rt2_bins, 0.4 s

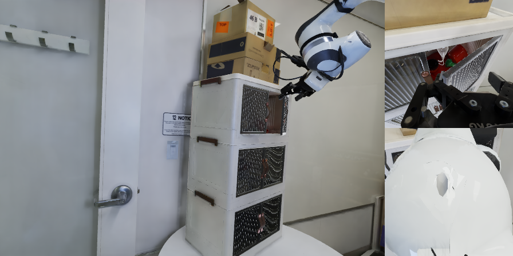R 621 -284 747, 84 -29 -46, -33 -95 1, 87. Camera 152 570 628, 82 -57 -4, -57 -82 5

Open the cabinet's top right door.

0 110 118 128 128 128 128 0
